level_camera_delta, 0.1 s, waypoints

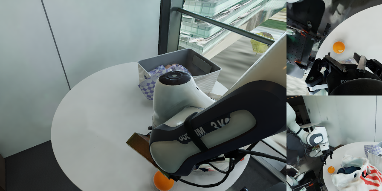R 68 571 327, 1 100 -3, -72 3 69, 88. Camera 706, 0 64 77, 100 0 0

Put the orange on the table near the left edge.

R503506502503500500500
